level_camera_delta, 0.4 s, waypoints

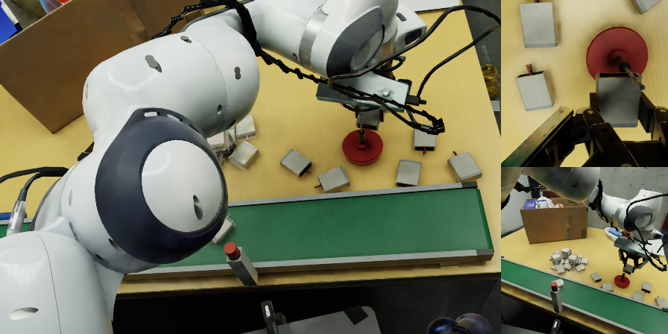R 52 786 574, 0 100 0, -94 0 33, 41. Camera 871, -19 84 52, 98 22 0

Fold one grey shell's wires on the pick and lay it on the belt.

R520500494500500500460
